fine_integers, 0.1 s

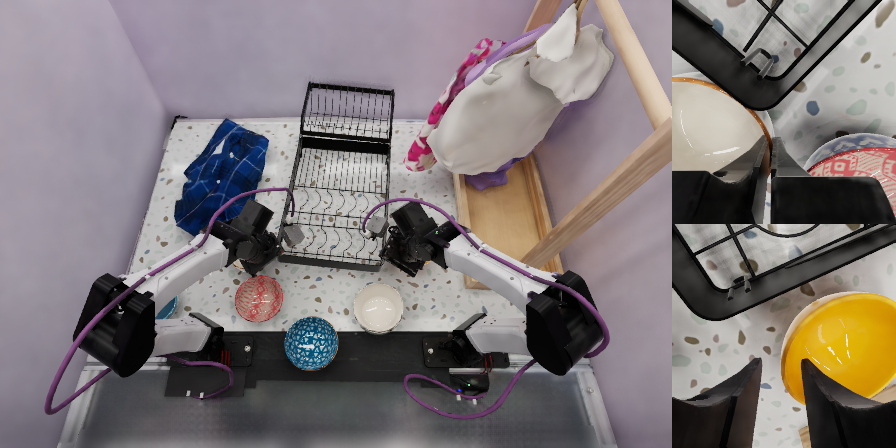R 214 -170 61, 32 24 -92, 86 -48 17, 35. L 205 197 49, 27 -22 -94, -82 -56 -11, 5. Camera -178 4 944, 49 0 -87, 0 -100 0
21364,-17020,6054,-25899,-15810,-6334,3502,20518,19731,4880,26617,-14379,5417,457

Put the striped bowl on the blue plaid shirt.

21774,-16939,5670,-25833,-15806,-6338,3455,21164,19538,4854,26608,-14514,5658,0
